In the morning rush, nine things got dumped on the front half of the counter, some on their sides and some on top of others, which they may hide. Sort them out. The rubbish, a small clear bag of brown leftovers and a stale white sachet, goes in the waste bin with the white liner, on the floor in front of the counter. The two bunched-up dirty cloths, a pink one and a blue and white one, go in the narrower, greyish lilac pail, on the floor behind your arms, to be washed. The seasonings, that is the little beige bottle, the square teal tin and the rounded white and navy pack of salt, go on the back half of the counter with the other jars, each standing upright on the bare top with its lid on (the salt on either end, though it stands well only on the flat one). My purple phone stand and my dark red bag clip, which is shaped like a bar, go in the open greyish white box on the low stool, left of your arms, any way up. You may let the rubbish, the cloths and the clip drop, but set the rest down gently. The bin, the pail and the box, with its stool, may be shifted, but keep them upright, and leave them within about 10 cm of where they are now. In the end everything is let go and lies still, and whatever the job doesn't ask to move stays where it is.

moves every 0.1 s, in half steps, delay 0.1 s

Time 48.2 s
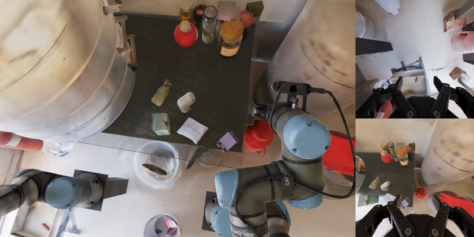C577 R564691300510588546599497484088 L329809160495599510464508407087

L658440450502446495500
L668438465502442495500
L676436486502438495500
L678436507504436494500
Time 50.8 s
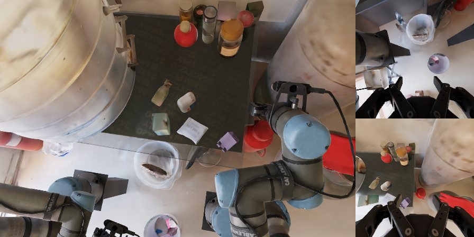C577 R564691300510588546599497484088 L424769193488599511593515466087

L687468579505440493500
L714474619507430492500
L725486663508422494500
L722500706510418493500
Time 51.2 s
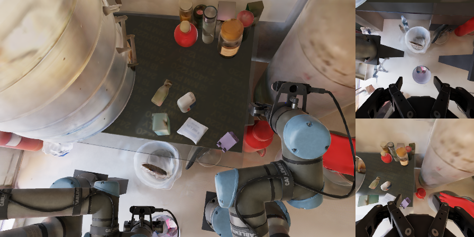C577 R564691300510588546599497484088 L459764209489599510599511505087

L701516746510418493500
L619516666507448496500
L595526681505450497500
L582536707507446496500
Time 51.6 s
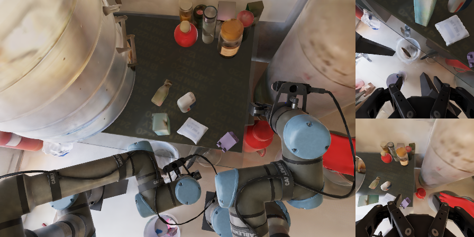C577 R564691300510588546599497484088 L490766245488599510588506547087

L570532684507452496500
L540536665505460497500
L529538665505462497500
L525546693505456497500
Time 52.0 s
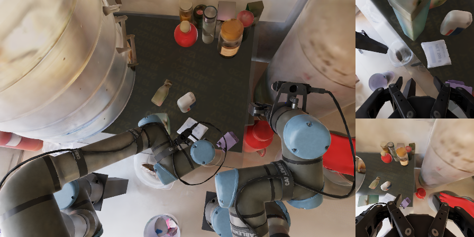C577 R564691300510588546599497484088 L502772278487599510571502571087

L510530618504472498500
L503514550502488499500
L502504513
hold
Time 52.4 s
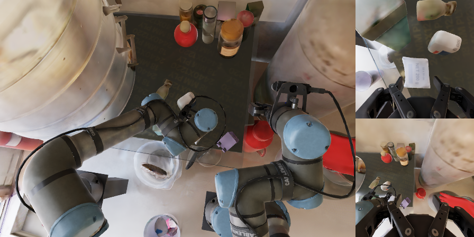C577 R564691300510588546599497484088 L504777299486598510558500581087

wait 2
L498512501
L496524500500498500500
L493524499
L494524501
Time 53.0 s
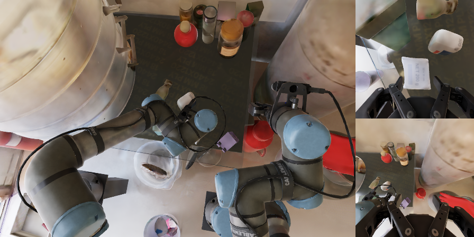C577 R564691300510588546599497484088 L504779299486598510558500582087

L494526501
L492534502
L492534502
L493534504
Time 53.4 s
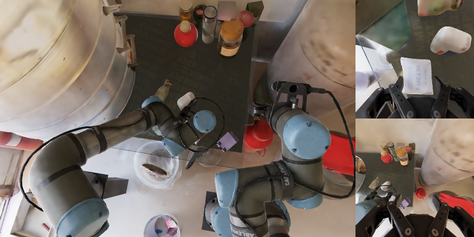C577 R564691300510588546599497484088 L503784299486599510557500582087

L496528502
L496518502500500500460
L498512501500500500460
L496506500500500500460
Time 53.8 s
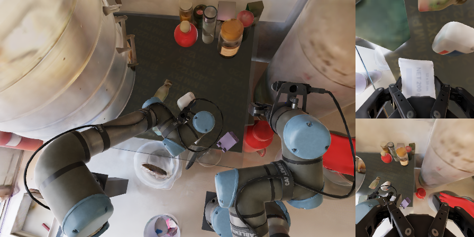C577 R564691300510588546599497484088 L502788300486599510557500582079

L497506499498500501460
L497502499498500501460
L497502499498500501460
L488460481503498501460
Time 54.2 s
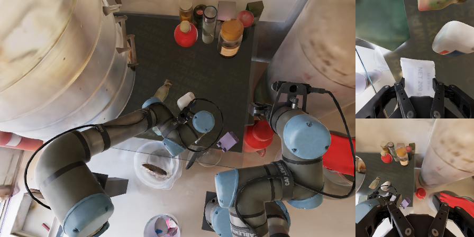C577 R564691300510588546599497484088 L502789300486599510558500582071

L482416464
L470392437506494499490
L463404422506494499490
L457418405510492497490
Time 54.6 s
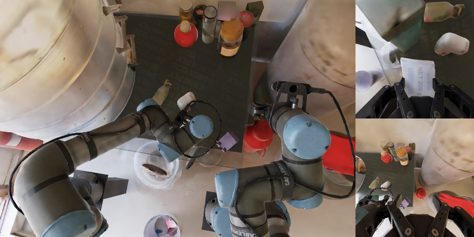C577 R564691300510588546599497484088 L499775292486598512556498583071

L456422403510492497490
L471452438505494497490
L487478475
hold
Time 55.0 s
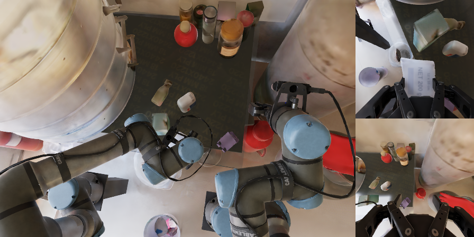C577 R564691300510588546599497484088 L492764278487598516552493585071

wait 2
L481512489502498504490
L430540463504490509490
L365572431511480517490
L314592410517474521490
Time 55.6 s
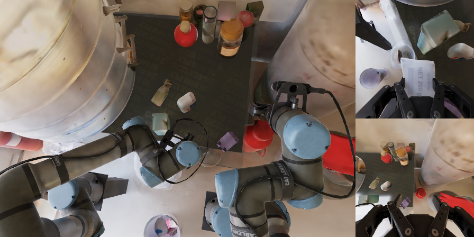C577 R564691300510588546599497484088 L484768274482597517549494587071

L295592408520474521490
L310578421518478518490
L368550447513486512490
L439522477507494505490
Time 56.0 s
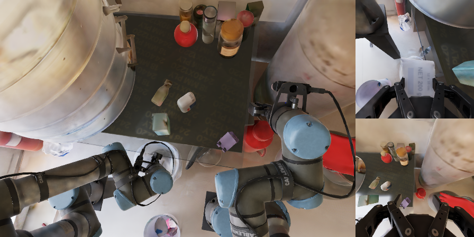C577 R564691300510588546599497484088 L450784259467592523536489593071

L486506494
L500500500
hold
hold
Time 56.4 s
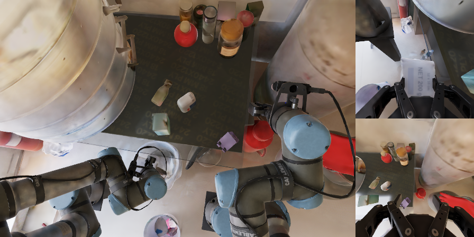C577 R564691300510588546599497484088 L446785257466591525535488593071

hold
L498498501500500500517
L498496501500500500517
L498496501500500500517
L500498500500500500513
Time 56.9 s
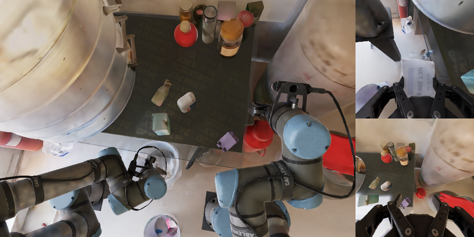C577 R564691300510588546599497484088 L445785257466591525535488593088

L520468490502496499500
L538438479502492499500
L563422469504486496500
L570430465506482495500
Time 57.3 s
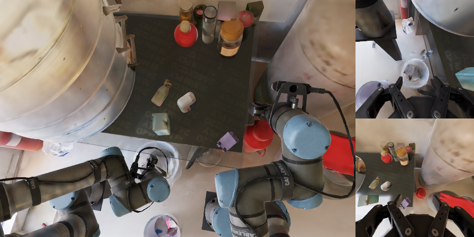C577 R564691300510588546599497484088 L451776254465591524531487594087

L576436464508478494500
L578440463508478494500
L549464478504486496500
L521486489501494497500
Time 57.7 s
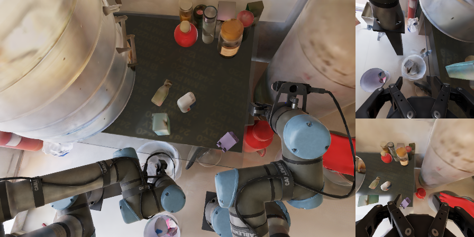C577 R564691300510588546599497484088 L464766248466591524518481597087

hold
hold
hold
hold
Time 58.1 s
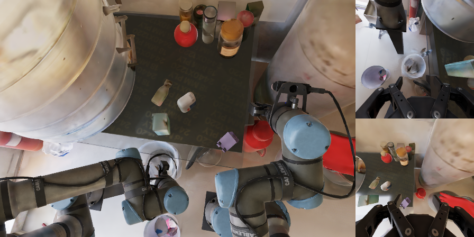C577 R564691300510588546599497484088 L464766248466591524518481597087

L521500505500494496500
L579502523501478484500
L659506550500454469500
L726514581498436456500
L760522609495424449500
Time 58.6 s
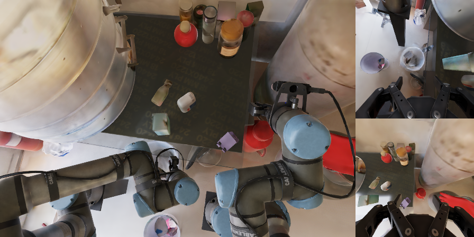C577 R564691300510588546599497484088 L488767255477596517491481598087

L761528629492424448500
L737532634489428452500
L687532619492444462500
L619524581494462474500
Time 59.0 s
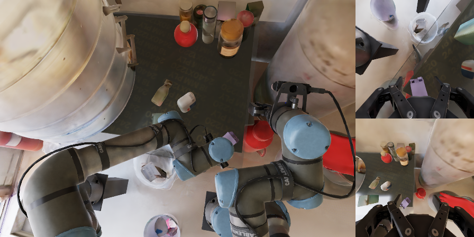C577 R564691300510588546599497484088 L532772279503600506445496583087

L552512537496484488500
L513504509
hold
hold
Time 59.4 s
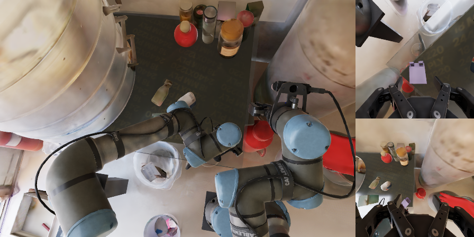C577 R564691300510588546599497484088 L539773283507600505439500579087

hold
L501512502501496502500
L501524502501494502500
L503522501
L502524499
L502528499
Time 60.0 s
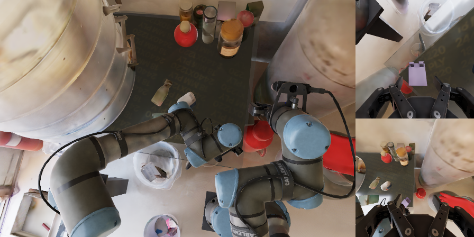C577 R564691300510588546599497484088 L539776284507600506437500578087

L500536500
L501534502
L500534500
L501534502
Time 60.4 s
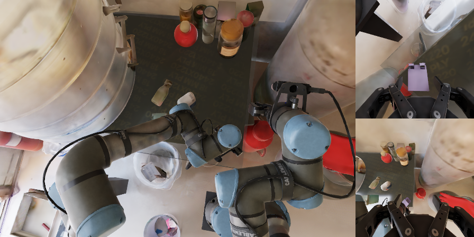C577 R564691300510588546599497484088 L540782284507600506437500578087

L500532500
L500524500500500500460
L500516500500500500460
L500508500500500500460
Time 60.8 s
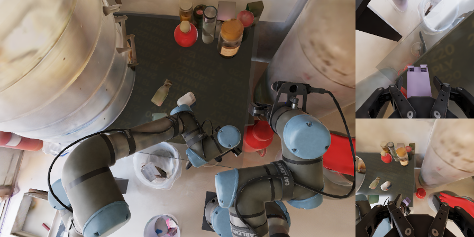C577 R564691300510588546599497484088 L540787284507600506437500578078

L497504499498500501460
L497502499498500501460
L497502499498500501460
L497502499501500502460
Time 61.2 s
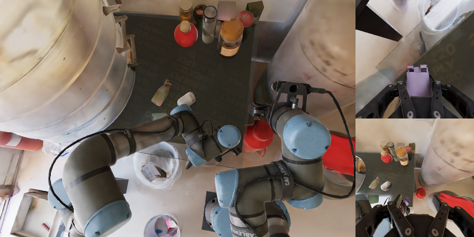C577 R564691300510588546599497484088 L540787284507600505437500578060

hold
L484464495
L471426492
L448402486503502501490
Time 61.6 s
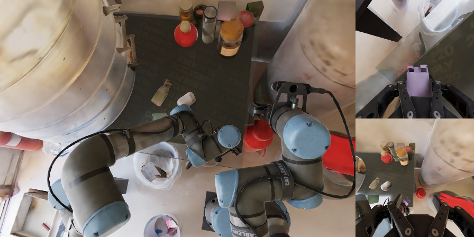C577 R564691300510588546599497484088 L539784284506600506437499578060

L433410482504504503490
L419420476506506504490
L415422478504506504490
L412428477505506502490
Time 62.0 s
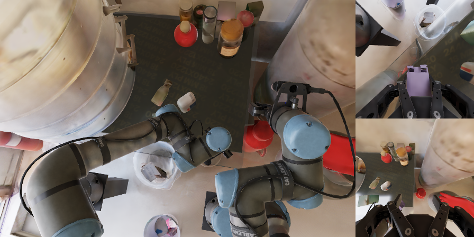C577 R564691300510588546599497484088 L526768280504600508439497579060

L411428478504504503490
L443456484
L477480494
hold
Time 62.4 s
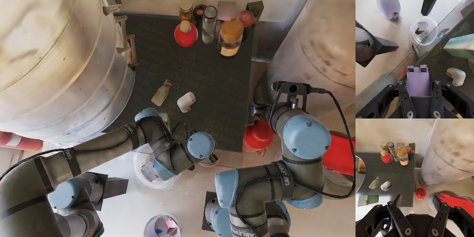C577 R564691300510588546599497484088 L513757277503600509441494580060

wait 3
L494496479501504502490
L476492420499516503490
L442484339497532508490
L398482269495548512490
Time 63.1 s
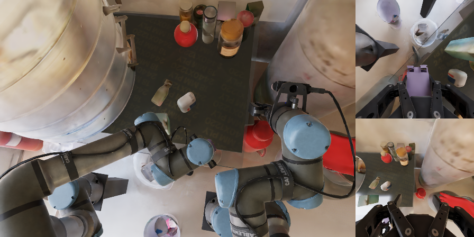C577 R564691300510588546599497484088 L511757268502600509446493584060

L350484231494558514490
L389492323496540509490
L359500329496544511490
L310514322496554513490
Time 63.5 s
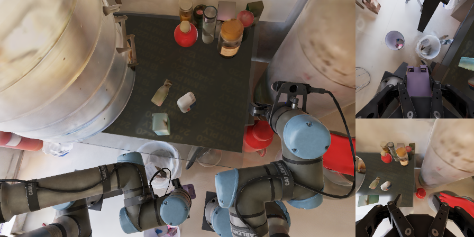C577 R564691300510588546599497484088 L489755228497600506474493596060

L331512345496548511490
L324522380498546510490
L296534396500550513490
L320530413499544512490
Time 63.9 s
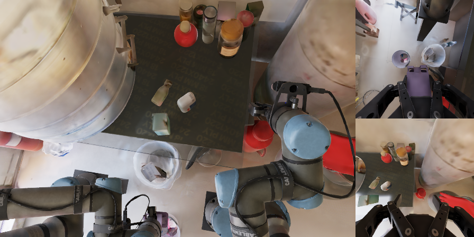C577 R564691300510588546599497484088 L456758202491599506505494600060

L342534447499538512490
L346540465501538511490
L323546468501544511490
L392530489501528506490
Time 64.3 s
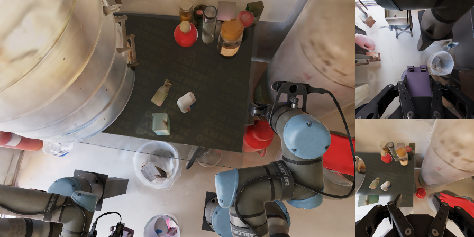C577 R564691300510588546599497484088 L423765190486598510533496594060

L453514496499512503490
L488504499
hold
hold
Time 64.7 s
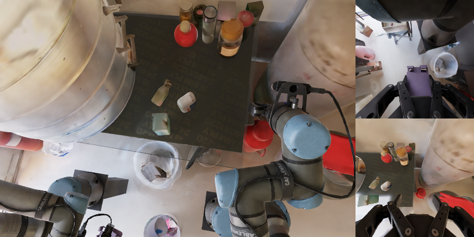C577 R564691300510588546599497484088 L414768190485598511541496591060

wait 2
L498500496
L496504488500506500490
L494510474498514501490
L490516458497522499490
L483522444496528500490
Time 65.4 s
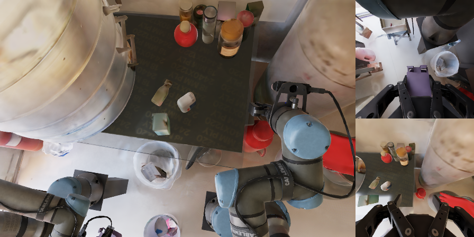C577 R564691300510588546599497484088 L413769187485598511546497589060

L472528431496534500490
L459536422494540501490
L444540416494546501490
L428546411492550502490
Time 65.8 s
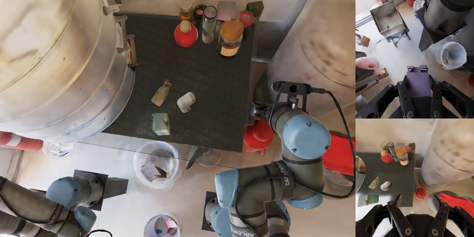C577 R564691300510588546599497484088 L407775174488599511564500577060

L407554412493554504490
L387560413493556504490
L367564426494558505490
L350568437494560505490
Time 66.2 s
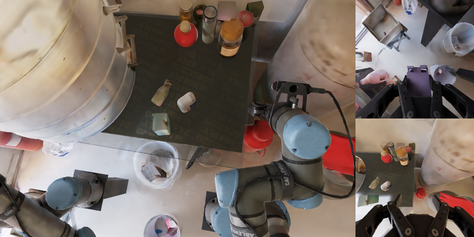C577 R564691300510588546599497484088 L389785158489599510586504550060

L336570454494562505490
L324574474494562505490
L320574498495560507490
L318574522496560509490
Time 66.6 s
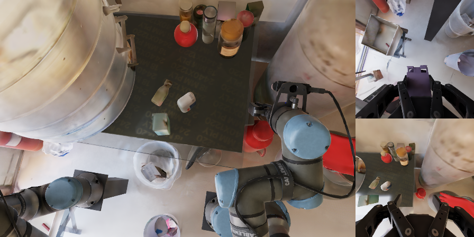C577 R564691300510588546599497484088 L355800151490599510599510508060

L323574544496558509490
L333572564497556508490
L347568579497552508490
L363564589499550507490
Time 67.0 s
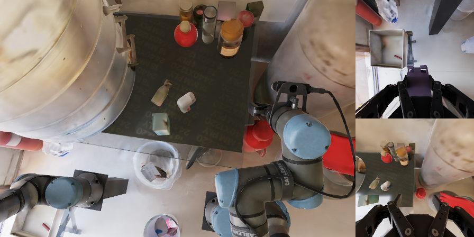C577 R564691300510588546599497484088 L327811159488599512596514476060

L383558592498544505490
L403552593500540504490
L421542584500534504490
L440534572500528504490
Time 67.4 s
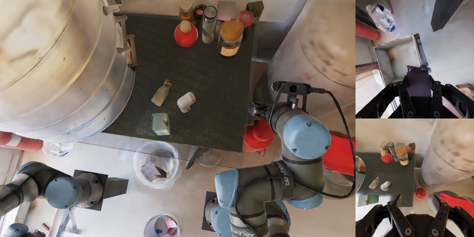C577 R564691300510588546599497484088 L306821176488598514585517451060

L458526555499520503490
L476516532499512503490
L490508516
L497502504
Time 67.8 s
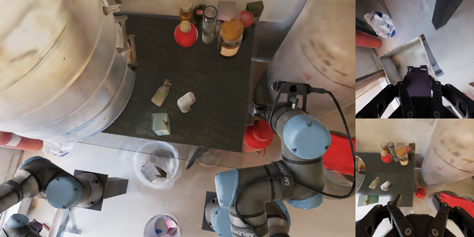C577 R564691300510588546599497484088 L299826185488598515578519441060

hold
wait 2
L496508502499502498490
L485528505494506496490
L469556513487512496490
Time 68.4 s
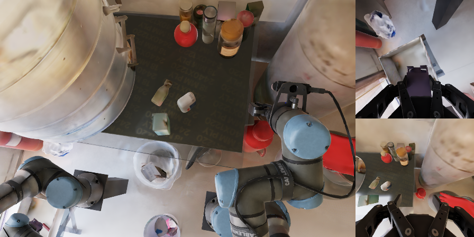C577 R564691300510588546599497484088 L298827186489598515578518440060

L456582524481518494490
L453598535478522496490
L455602545476524496490
L465594551479522497490
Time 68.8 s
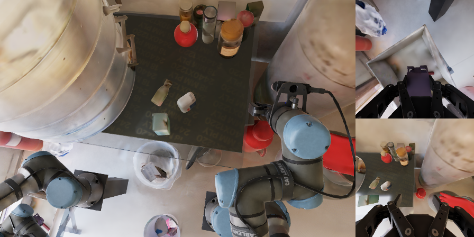C577 R564691300510588546599497484088 L291842191493600504571508430060

L474578547482516500490
L485550532489510501490
L494524514494504501490
L496504502
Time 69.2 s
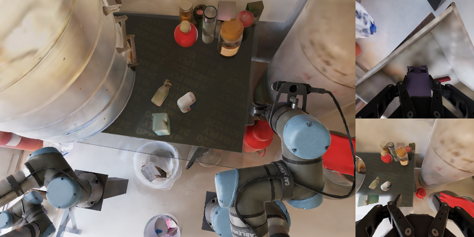C577 R564691300510588546599497484088 L286854198493600495563501423060

hold
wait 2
L499502498
L499504498
L499504498
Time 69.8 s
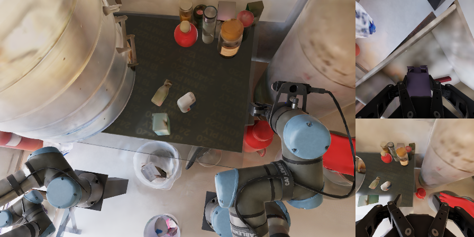C577 R564691300510588546599497484088 L286855198493600494563500423060

L499504498
L501504497
L502506499
L502506499
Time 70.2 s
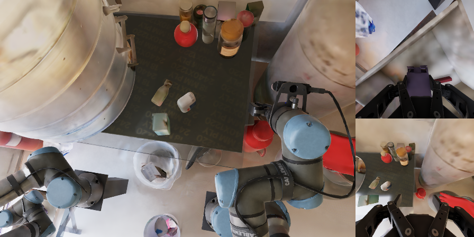C577 R564691300510588546599497484088 L286855198493600494563500423060

L500506500
L500506500
hold
L500504500
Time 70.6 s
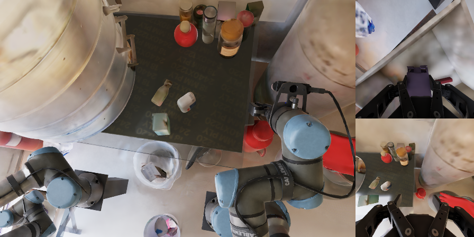C577 R564691300510588546599497484088 L286856198493600494563500423060

L500504500
L500506500
L500504500
L500504500
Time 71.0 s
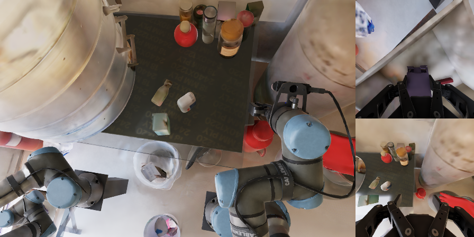C577 R564691300510588546599497484088 L286857198493600494563500423060

L500504500
L500506500
L500504500
L500506500
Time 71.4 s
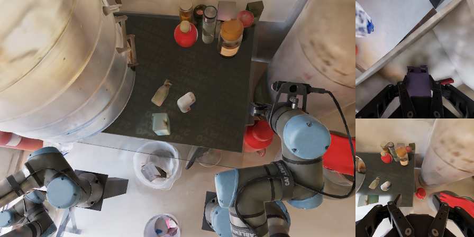C577 R564691300510588546599497484088 L286858198493600494563500423060

L500506500
L500506500
L500500500
hold
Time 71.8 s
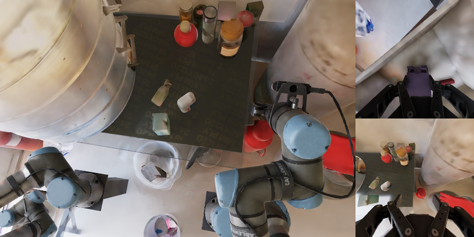C577 R564691300510588546599497484088 L286858198493600494563500423060

hold
hold
hold
L500496500500500500520
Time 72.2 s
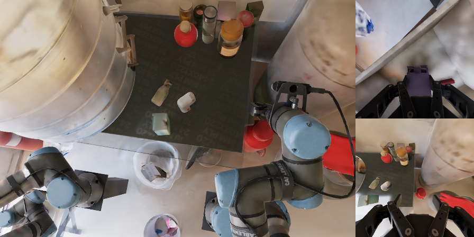C577 R564691300510588546599497484088 L286858198493600494563500423060

L500494500500500500520
L500494500500500500520
L500498500500500500514
L501456502
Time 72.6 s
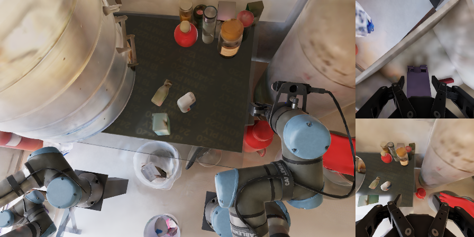C577 R564691300510588546599497484088 L286857198493600494563500423079

L504410503
L504376503
L504376503
L503378501
